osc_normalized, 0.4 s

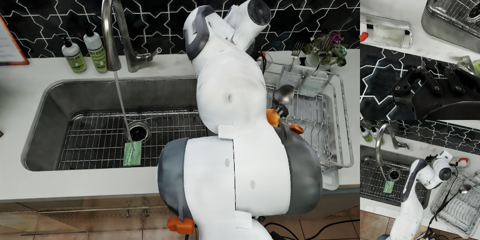R 596 528 393, 24 53 -81, -90 43 1, 43. Camera 2 143 993, 40 36 -84, 67 -75 0

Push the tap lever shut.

[-0.091, 0.271, -0.049, -0.022, -0.003, 0.050, 0.04]
